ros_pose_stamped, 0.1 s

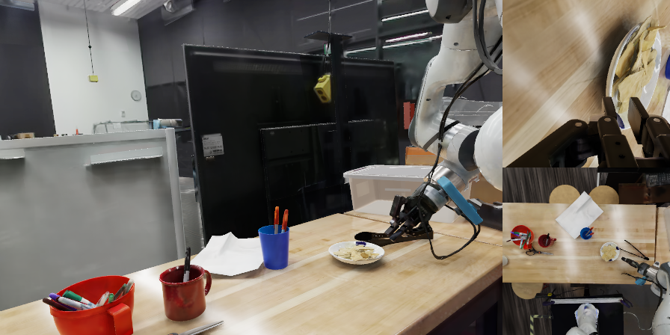R 396 -279 58, 41 64 -64, 35 54 76, 18. Camera -32 532 350, 77 -63 -11, -64 -77 -7
pose: {position: {x: 0.3957, y: -0.2788, z: 0.0579}, orientation: {x: 0.254, y: 0.871, z: 0.405, w: 0.118}}
gripper: {position: 0.0184}

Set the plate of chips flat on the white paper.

pose: {position: {x: 0.4047, y: -0.2629, z: 0.0393}, orientation: {x: 0.254, y: 0.872, z: 0.403, w: 0.116}}
gripper: {position: 0.0185}
